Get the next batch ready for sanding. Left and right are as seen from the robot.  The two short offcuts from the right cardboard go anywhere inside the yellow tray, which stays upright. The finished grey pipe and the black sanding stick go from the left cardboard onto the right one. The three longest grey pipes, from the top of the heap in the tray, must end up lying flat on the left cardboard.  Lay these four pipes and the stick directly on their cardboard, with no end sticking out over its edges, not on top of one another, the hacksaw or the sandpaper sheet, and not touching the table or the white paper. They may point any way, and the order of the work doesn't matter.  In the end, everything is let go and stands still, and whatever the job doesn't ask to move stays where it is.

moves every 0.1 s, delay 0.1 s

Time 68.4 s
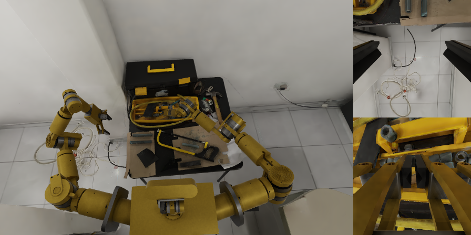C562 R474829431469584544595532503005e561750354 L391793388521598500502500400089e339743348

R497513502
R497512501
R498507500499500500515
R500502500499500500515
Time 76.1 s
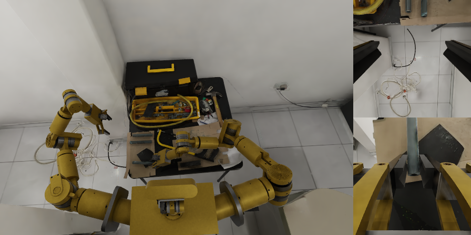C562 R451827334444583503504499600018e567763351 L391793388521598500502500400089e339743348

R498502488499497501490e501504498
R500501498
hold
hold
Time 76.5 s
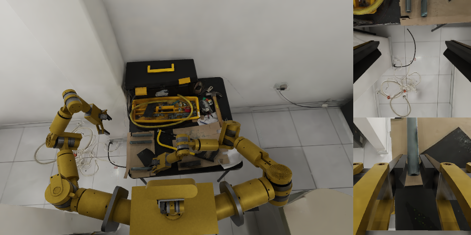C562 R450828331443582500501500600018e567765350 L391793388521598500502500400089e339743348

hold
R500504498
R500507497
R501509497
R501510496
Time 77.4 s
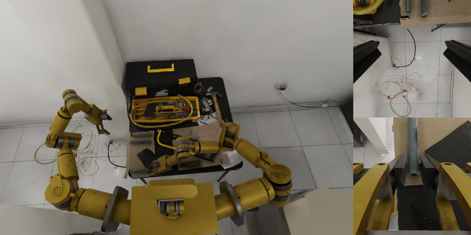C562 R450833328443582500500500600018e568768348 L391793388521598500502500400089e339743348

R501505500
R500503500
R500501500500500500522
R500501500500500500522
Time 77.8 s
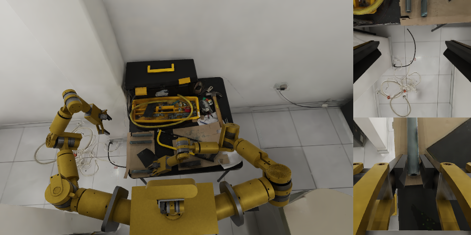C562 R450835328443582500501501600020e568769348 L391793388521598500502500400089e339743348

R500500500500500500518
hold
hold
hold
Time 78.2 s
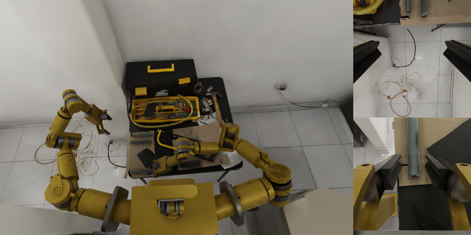C562 R450835328443582500501501600038e569767349 L391793388521598500502500400089e339743348

hold
R505478500
R510456500
R521454502501500501512
R533460503501500501512
R541466505501500500519
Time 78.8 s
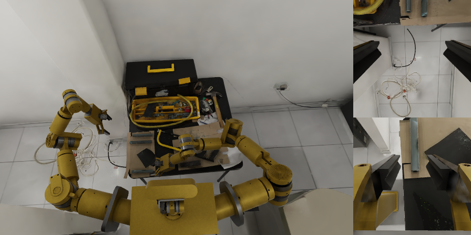C562 R460819326444583499500501600047e572761354 L391793388521598500502500400089e339743348

R543467506501500500512
R543468505501500500519
R543468505501501501513
R543467505501501501519
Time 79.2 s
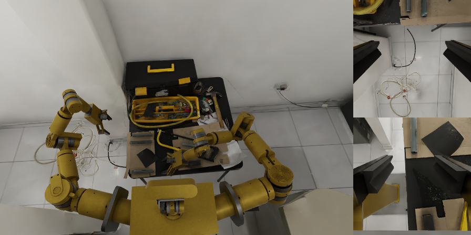C562 R478805327443582499500501600068e584753362 L391793388521598500502500400089e339743348

R544468505501500500512e535468516
R543467505501500500519e537463515
R543467508502501500513
R525481507501501501509
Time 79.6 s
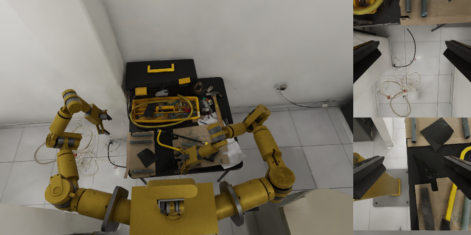C562 R494791325442581496498504600088e596740368 L391793388521598500502500400089e339743348

R513493518504502499500
R502499504
hold
hold
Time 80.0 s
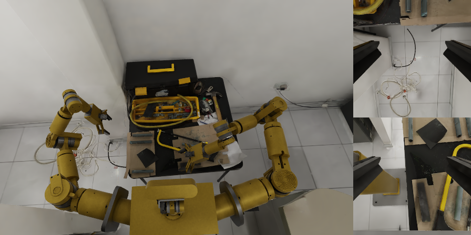C562 R497790330443582500501501600090e605725370 L391793388521598500502500400089e339743348

hold
hold
hold
hold
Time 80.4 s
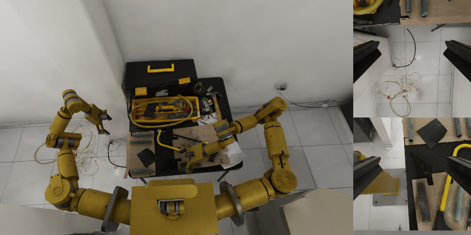C562 R497789330443582500501501600090e605725370 L391793388521598500502500400089e339743348

hold
hold
hold
hold
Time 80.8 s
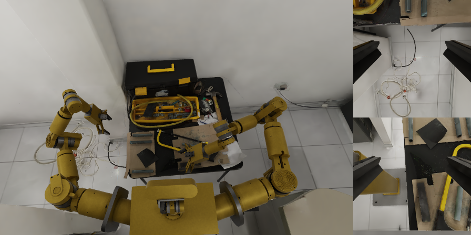C562 R497789330443582500500501600090e605725370 L391793388521598500502500400089e339743348

hold
hold
hold
hold
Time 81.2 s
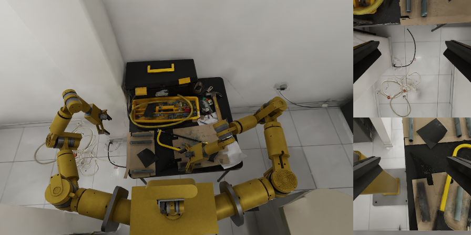C562 R497789330443582500500501600090e605725370 L391793388521598500502500400089e339743348

done
